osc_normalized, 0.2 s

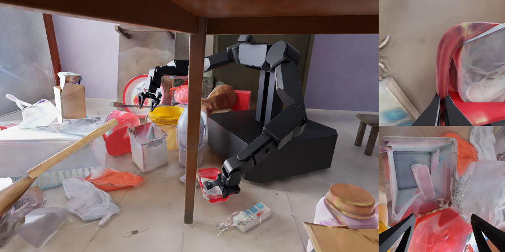R 619 -194 352, 37 22 -90, 86 29 43, 77. L 396 400 89, 2 -27 -96, -5 -96 27, 4. Camera 834 1159 731, -32 -88 -34, -94 34 0

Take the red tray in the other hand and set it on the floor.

[0.005, -0.006, 0.008, 0.000, 0.000, 0.000, -0.56, 0.008, 0.009, -0.140, 0.007, -0.003, -0.006, 1.00]
